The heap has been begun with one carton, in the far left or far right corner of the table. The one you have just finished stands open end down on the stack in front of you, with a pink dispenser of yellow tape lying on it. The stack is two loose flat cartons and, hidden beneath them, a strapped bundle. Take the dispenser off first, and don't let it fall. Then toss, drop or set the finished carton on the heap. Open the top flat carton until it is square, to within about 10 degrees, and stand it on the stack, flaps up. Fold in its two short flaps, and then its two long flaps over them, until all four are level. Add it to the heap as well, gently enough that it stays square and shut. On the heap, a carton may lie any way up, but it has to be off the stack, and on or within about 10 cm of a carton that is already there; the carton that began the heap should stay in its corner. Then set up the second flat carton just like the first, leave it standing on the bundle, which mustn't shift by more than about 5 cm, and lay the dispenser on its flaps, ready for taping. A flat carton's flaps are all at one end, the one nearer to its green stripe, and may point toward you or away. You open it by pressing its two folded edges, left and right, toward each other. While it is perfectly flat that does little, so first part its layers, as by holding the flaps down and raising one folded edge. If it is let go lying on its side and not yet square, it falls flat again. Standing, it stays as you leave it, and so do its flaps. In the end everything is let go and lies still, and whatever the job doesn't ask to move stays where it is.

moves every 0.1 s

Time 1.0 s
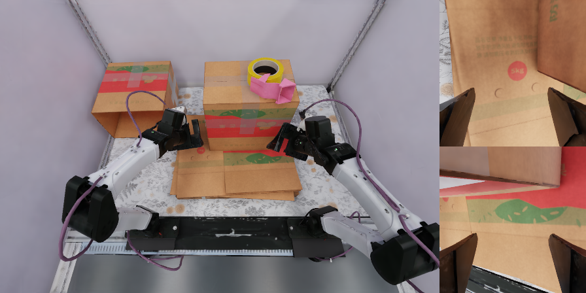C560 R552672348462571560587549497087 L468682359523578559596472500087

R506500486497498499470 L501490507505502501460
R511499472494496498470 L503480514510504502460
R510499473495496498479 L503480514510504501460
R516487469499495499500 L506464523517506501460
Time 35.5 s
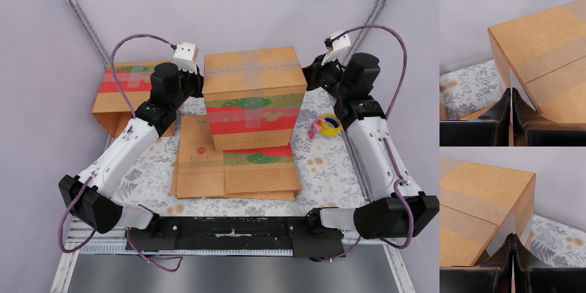C560 R561613390453512588588502547000 L484618387542513590591491459000

R464481523499495505500 L508464520505512496500
R457495530498495505500 L502478526504513498500
R456504529497495505500 L502487526503514499500
R455505529497495505500 L501490527503514499500
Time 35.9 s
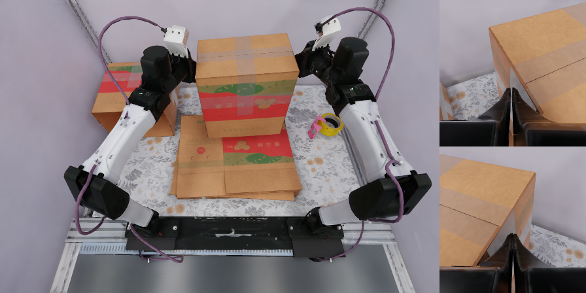C560 R555611400454512588589502546000 L478614398542511590591491459000

R454498528499494505500 L501488527504514499500
R454490526502494506500 L501485525505514499500
R451490526503494506500 L499484525506513499500
R449493526503494506500 L498483525507513499500
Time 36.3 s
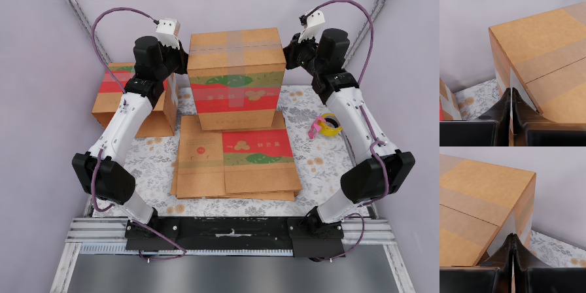C560 R549612409455512588589502546000 L472614407543511590590491458000

R449493525503494506500 L498483523508512499500
R446493524504494506500 L496482524509513499500
R444493523505494506500 L495482524510513500500
R445491520506494506500 L496480521511513500500
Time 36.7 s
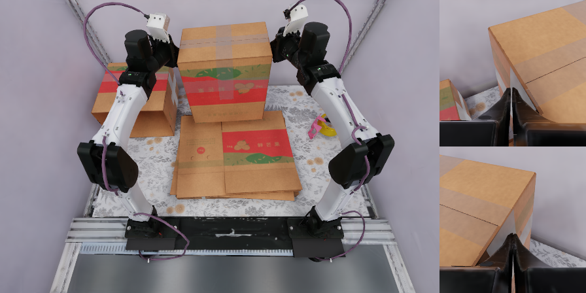C560 R539612420455510589589501545000 L462616419543510590590493457000

R442493519506493506500 L494481520511512500500
R440495518507493506500 L492484519511511500500
R441495516507493506500 L494484518511511500500
R444497519508492505500 L497486523510511500500
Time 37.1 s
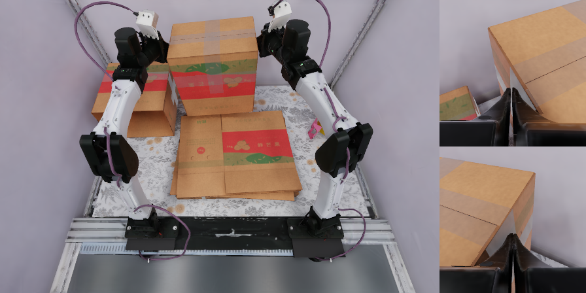C560 R530613428454506589589501546000 L453617426543507590590494458000

R448499522508491504500 L502489529508510500500
R456496517508491504500 L510487523507510500500
R461493519509491504500 L515485526508509500500
R464491520511491504500 L519481528509509500500
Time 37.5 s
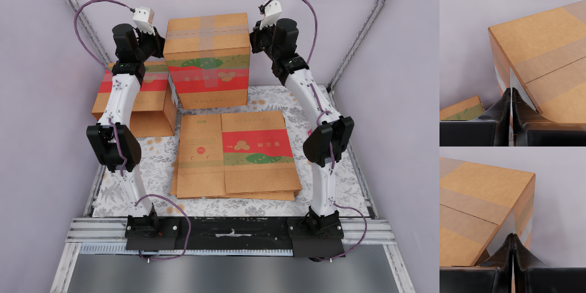C560 R525614439455500589589498545000 L448618437543503590590496458000

R466495516511491505500 L521485525512509500500
R468510509508491505500 L522499517511509500500
R469529499503490504500 L522520506507508500500
R469538496500490504500 L522528502506508500500
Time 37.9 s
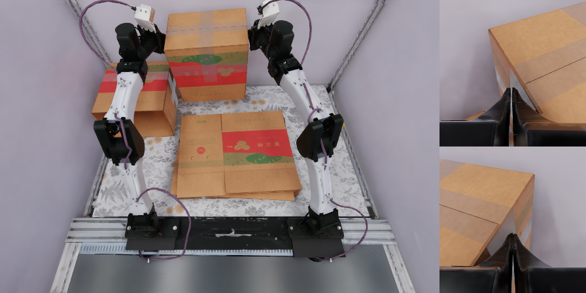C560 R524619446456495589590497544000 L447621444543498590590499457000

R470543493498490503500 L523534499505508500500
R472532488499490504500 L524529495505509500500
R472508485503490505500 L524508493507509500500
R474502485503491505500 L523501493506508500500
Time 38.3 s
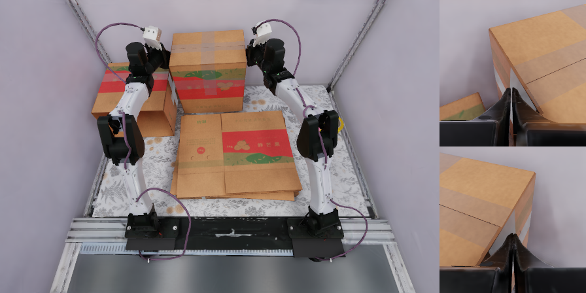C560 R524638447456504590590498544000 L447638445542503591591496458000

R476500485502492505500 L521501493505508500500
R478504486501492504500 L519508493502507500500
R480511486498493503500 L517514493500507500500
R490510487497494502500 L506511493499505501500
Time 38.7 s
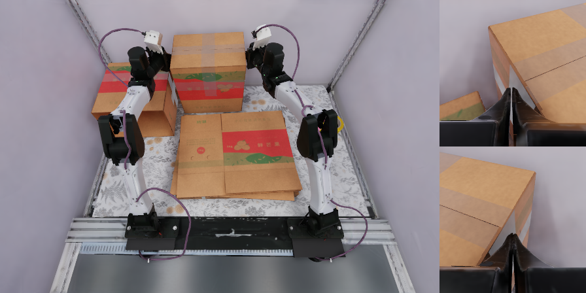C560 R524641447456502590590498544000 L447641445542500591591498458000

R501513489496495502500 L495514493496504501500
R513512491495496501500 L483512495496503501500
R522510495496498501500 L471506497498501501500
R522500484499499502500 L469500485500499501500
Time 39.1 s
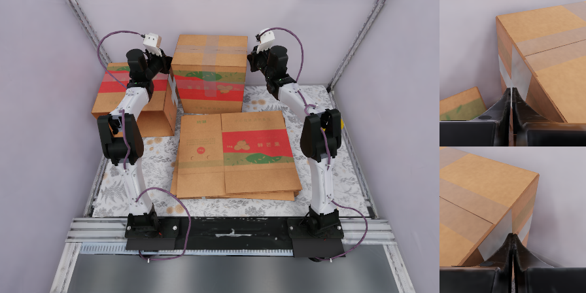C560 R528645446455505589589498546000 L444644444544502590590497456000

R521489472502500502500 L470495473502499501500
R518482459504501503500 L483492459
R515473454506501503500 L494475452506502502500
R511474456506501503500 L498462453509502502500
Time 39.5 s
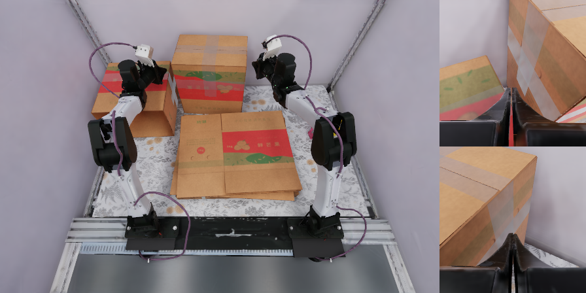C560 R532645437454506589589498546000 L438651436542507591591494459000

R507483470504501503500 L498462466510502502500
R506492476502501502500 L496471473508502502500
R505501479 L495484477505501501500
R505507477 L495494476
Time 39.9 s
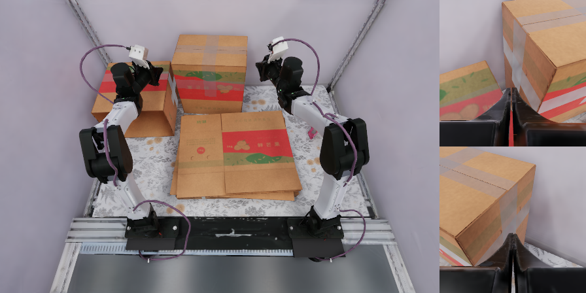C560 R535640427454501589589497546000 L437643426542501591591497458000

R503502478 L496492477
R502497481 L497485480503501501500
R500498483 L498484483504501501500
R499501485 L498486484504501501500
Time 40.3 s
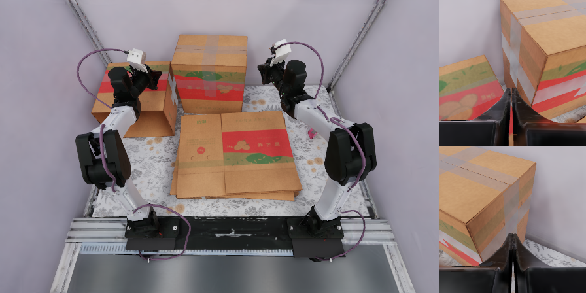C560 R536638423454500589589497546000 L436642422542500591591497458000

R499504486 L498490485503501501500
R499505486499501501500 L497491486
R500505486 L496490486
R499504488 L497490489
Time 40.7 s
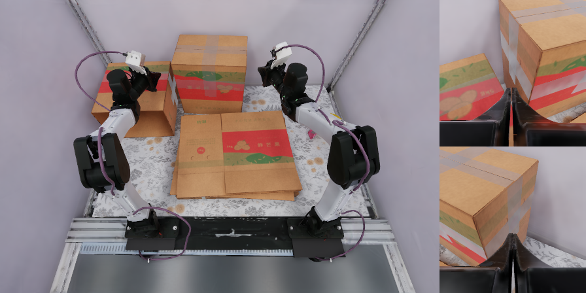C560 R536638420454500589589497546000 L436641418542500591591498458000

R499503492 L498491491
R499503494 L499492494
R500505495 L498494494
R500506495 L498494494
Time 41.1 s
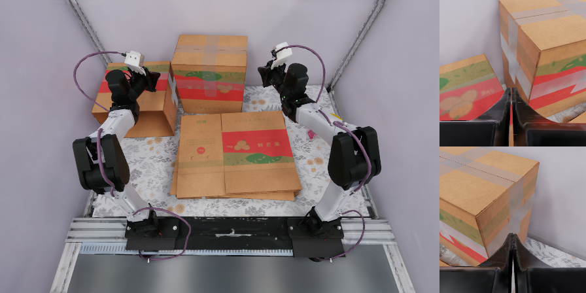C560 R536638419454500589589497546000 L436640418542499591591498458000

R500506495 L499494495
R500505496 L499495497
R500502498 L501498499
hold
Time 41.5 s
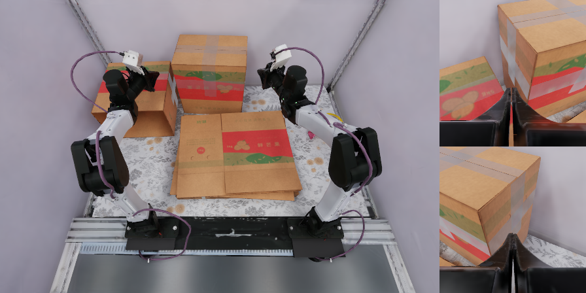C560 R536639418454501589589497546000 L436638416543498590590499457000

L500502501
L499502501
L499502501
L499502500
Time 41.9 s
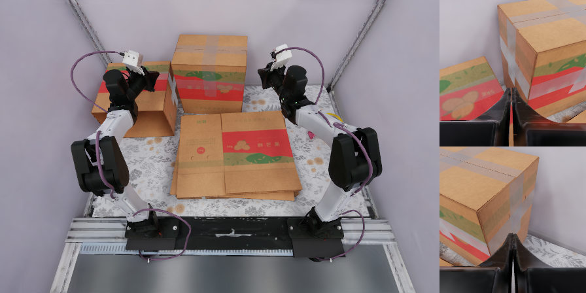C560 R536639418455500589589498545000 L436638416543498590590499457000

L499502500
L500502501
hold
L500502500
R504506493495498504540 L501501490500500500540
R508512485490498509540 L503501480500500500540
R512516478485497513540 L504503467499500500540
R514517475483497515540 L504497459501499500540
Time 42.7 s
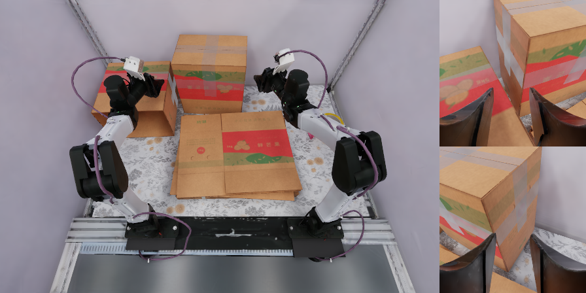C560 R537641413454503589589508545047 L436642410543501590590498457047

R515516480484497514540 L503494462501499500540
R514520481483497513532 L504497462500498498533
R512523481482496512510 L505501462498497497510
R512526479480496512500 L506508458496495496505
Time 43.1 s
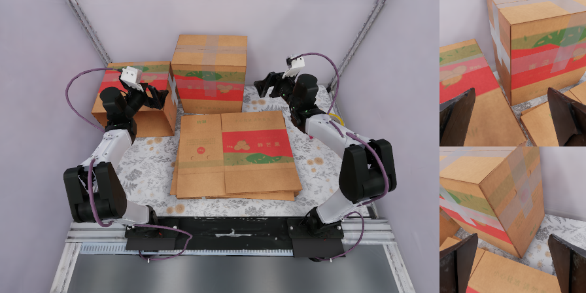C560 R541644407453507588586526544086 L438641397542500591591498458086

R509521484484497509500 L503506471496495496500
R511522481483496511500 L502509478491491493500
R514525476481496513500 L501516483486487489500
R519532469476495516500 L501527482480483486500
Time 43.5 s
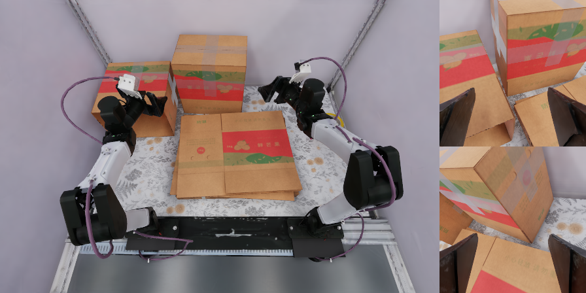C560 R544647402450512586582538542086 L437640389537501593593495463086

R520532466474495518500 L502529481478481484500
R517529465474494519500 L501528482477479483500
R514530463473493520500 L498531482476478483500
R514530462473493520500 L498534481475477483500
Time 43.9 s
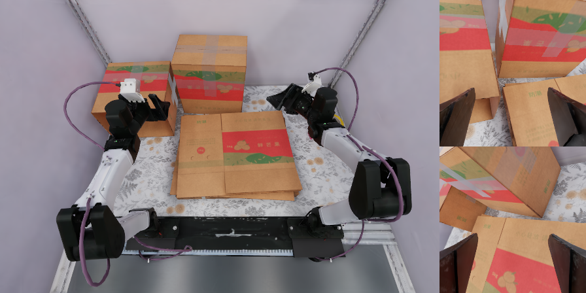C560 R552654391446520582571562532086 L439645382521516596596477482086

R515530462473493520500 L497534481475477483500
R516529462473494520500 L498533480476477483500
R516529462474493520500 L498529480477477484500
R516529461474493520500 L498523480479477484500
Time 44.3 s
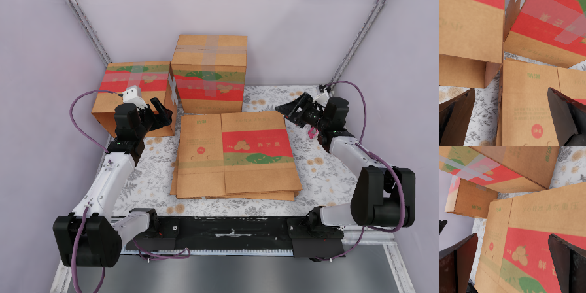C560 R558660383441525577560577521086 L440654376509534594593464504086

R515528461474493520500 L499517480480477485500
R515527460474493520500 L498512480481477485500
R515526459474493520500 L499510480482476485500
R515526459475493520500 L499511480482477486500
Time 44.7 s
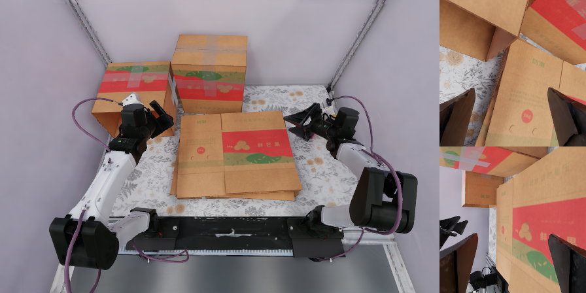C560 R565667372435529570543590503086 L441661368497553585584455531086

R515526459475493520500 L501513480482477486500
R515528463478494519500 L501513481482478487500
R515530468480495518500 L502515481481478487500
R509535478486495513500 L502517481480478487500
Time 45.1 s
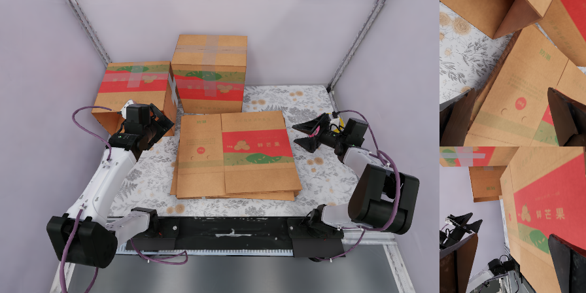C560 R572673365431531565530595488086 L442664362491567573571452552086

R502538487491495508500 L502518480480478487500
R496537491495495505500 L502518480480478487500
R495534494498495504500 L502518480479478487500
R495533495499495503500 L502518483480478488500
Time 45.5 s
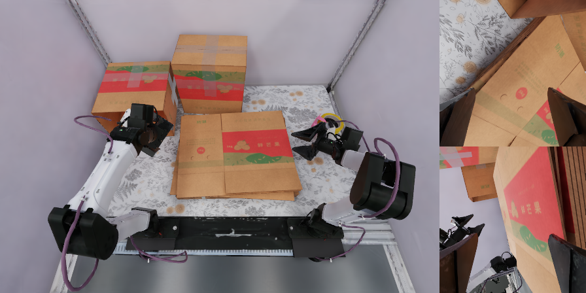C560 R572684363429532563526595481086 L442669356489581557554456572086

R495534494499495504500 L502517486480479488500
R494524493499495504500 L503518488480479487500
R494518493498496503500 L504518490480480486500
R495518492494497502500 L503518491479479486500
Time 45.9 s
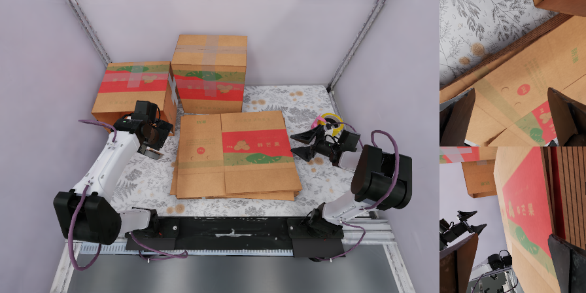C560 R572687363427528562524596486085 L444675353490591540536466587086

R496519492493498501500 L503518490479479486500
R496519493492498501500 L504517490479479486500
R496519493492498501500 L504517489479479486500
R496519493492498501500 L505516490479479486500
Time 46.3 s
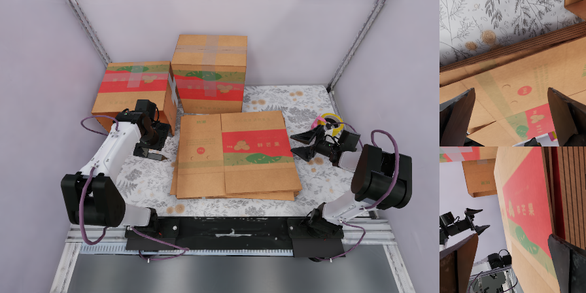C560 R572687363426527562524596486085 L444680351496598521516480597086

R495518492492498501500 L506516490479479486500
R496518492492499501500 L506520494482481487500
R496518493492499501500 L506525498485483488500
R496518493492499501500 L505529500490488492500
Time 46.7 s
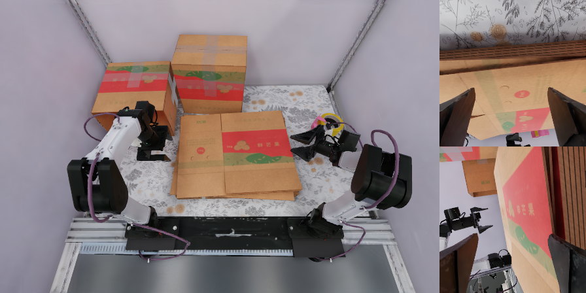C560 R572687363426527562524596487085 L445686351505600508499492600086

R496518493492499501500 L504533500493492496500
R496518493492499501500 L505535497494495499500
R496518493492499501500 L504533497495497500500
R496518493492499501500 L504529497495497500500
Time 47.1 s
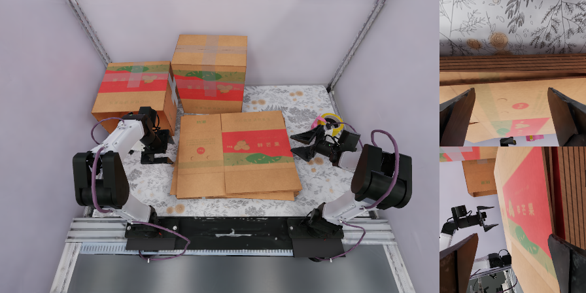C560 R572687363426527562524596487085 L445694351507600506495494600086

R496518493492499501500 L504525495495498500500
R496518493492499501500 L503521493494498500500
R496518493492499501500 L504519492493498500500
R496518493492499501500 L504518491493498500500
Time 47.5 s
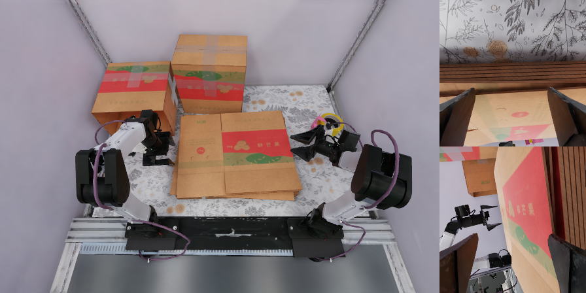C560 R572687363426527562524596487085 L445697352507600506494494600086

R496518493492499501500 L504519489492498500500
R496518493492499501500 L504519488492499500500
R496518493492499501500 L504517488492499500500
R496518493492499501500 L504514489493499500500
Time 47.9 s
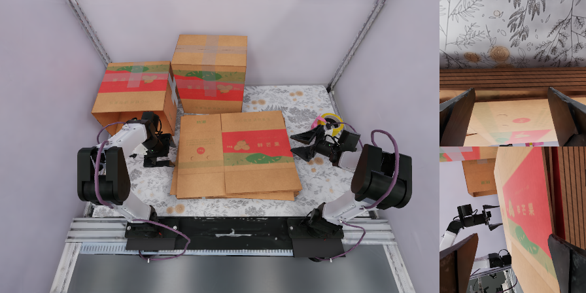C560 R572687363426527562524596487085 L445700351507600505494495600086

R496518493492499501500 L504511490493499500500
R496518493492499501500 L504511490493499500500
R496518493492499501500 L504511490493499500500
R496518493492499501500 L504511490493499500500
R496518493492499501500 L504510490493499500500
R496518493492499501500 L504510490493499500500
R496518492491499501500 L504510490494499500500
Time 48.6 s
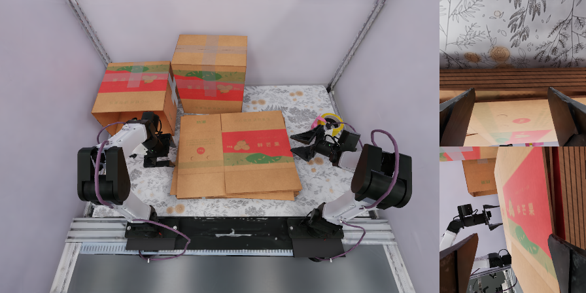C560 R572687363426527562524596487085 L445700351507600505493496600086

R496518492491499501500 L504510491494499500500
R496518492491499501500 L504510490494499500500
R496518492491499501500 L504510491494499500500
R496518492491499501500 L504510491494499500500
R496518492491499501500 L504510490494499500500
R499505491489500502500 L505503487492499500500
R503493490487501503500 L505497484491500500500
R517491494490506502500 L500493486493500500500
R528491499494509501500 L495490488494501500500
R528493504499509500500 L493489492496500500500
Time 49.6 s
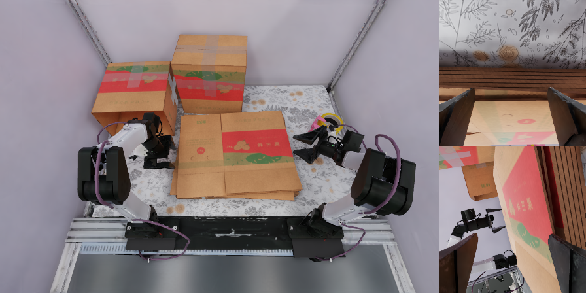C560 R576686361430531564523595478086 L446700348507600500493500600086

R524496506500507500500 L486490498
R517497505501504500500 L480490502501501500500
R513497504502503500500 L480490503
R510499504 L484495503
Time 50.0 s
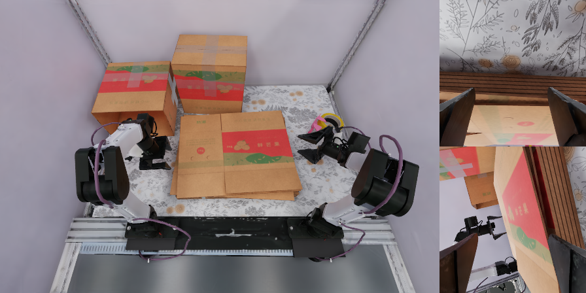C560 R579686361433532567522595477086 L442700348507600499491501600086

R507500504 L490498503
R505502503 L491501503
R504503502 L492502502501501500500
R502505500499499502500 L494502500
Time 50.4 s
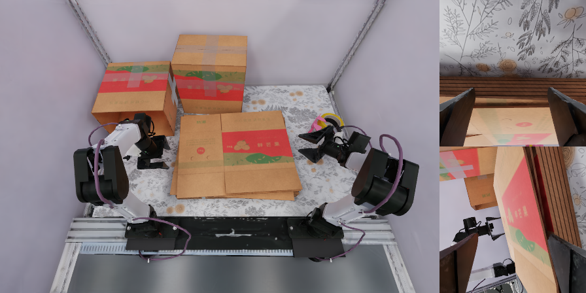C560 R580686362434531568523595479086 L439700349507600502493499600086

R499506499498498502500 L496501498
R496508498498497503500 L497501496
R495507498498497502500 L497501495497500500500
R496505498499497502500 L497501495
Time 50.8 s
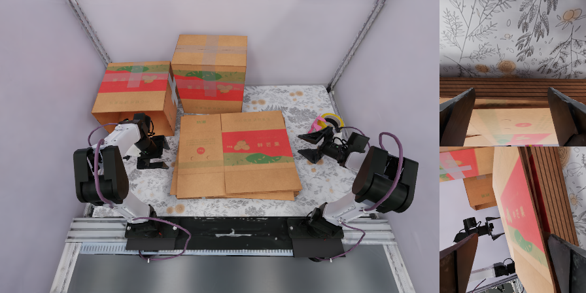C560 R580688362433532567522595477086 L439701349507600502492499600086

R496503498500497502500 L498501496
R498503498 L499500496
R498503498 L500499497
R498502498 L500499498
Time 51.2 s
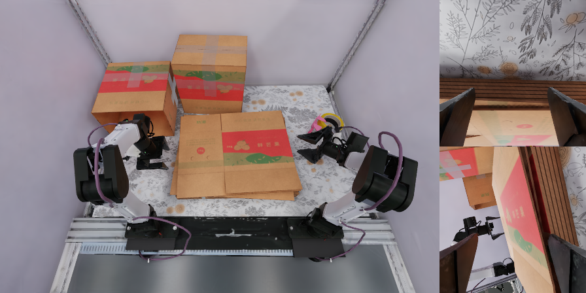C560 R580688363433532567523595478086 L439701348507600500493500600086

R498502498
R498501498
R498500498
R498498498 L499499502
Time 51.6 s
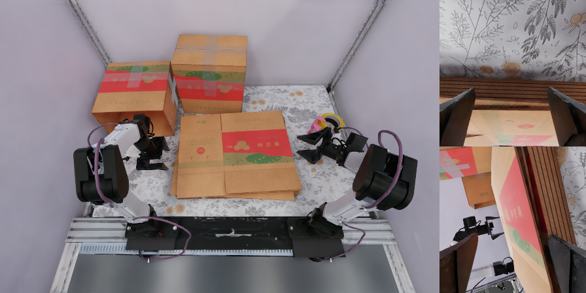C560 R580689362432532566522595477086 L439701347507600499493502600086

R499497499 L499499502
R499498499 L499499502
L499499502
L499499502
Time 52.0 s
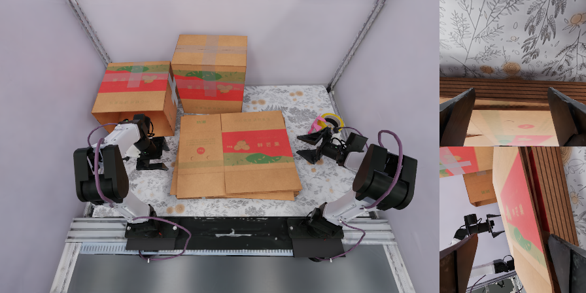C560 R579689362431531566522595478086 L439701347507600499493502600086

L500499502
L500499502
R494500500499498500500 L500499502
R488500499499496500500 L500499502
R482500498499494500500 L500499502
R479500497499493500500 L500499502
